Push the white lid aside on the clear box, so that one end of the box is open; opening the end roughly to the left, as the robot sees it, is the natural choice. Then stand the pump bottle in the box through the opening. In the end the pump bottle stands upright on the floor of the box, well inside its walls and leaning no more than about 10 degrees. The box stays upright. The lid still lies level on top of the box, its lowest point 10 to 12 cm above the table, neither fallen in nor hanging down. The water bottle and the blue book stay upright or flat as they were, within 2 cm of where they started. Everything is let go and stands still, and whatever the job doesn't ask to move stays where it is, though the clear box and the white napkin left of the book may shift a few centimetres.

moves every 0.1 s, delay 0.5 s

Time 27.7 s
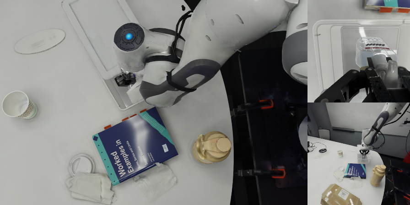C577 R487753326501600500412501453026e564603307

R502499499499500500538
R501496500500500500529
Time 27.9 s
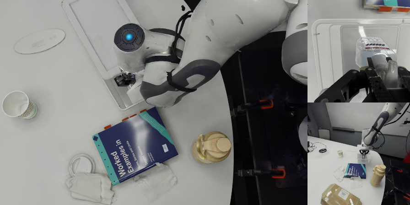C577 R487753326500600500412500453026e564603307

R501495500500500500520
R501495500500500500511
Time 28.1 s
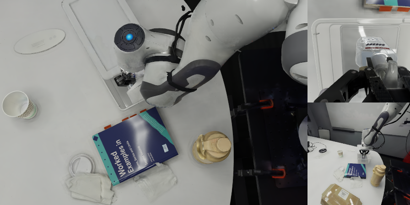C577 R487754326500600500412500453037e563603307

R501496500
R501496500
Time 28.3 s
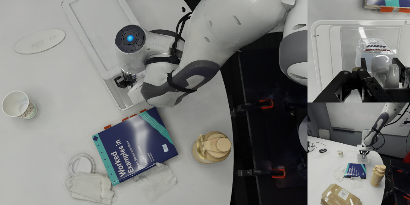C577 R488755326500600500412500453059e563604307

R501496500
R501496500
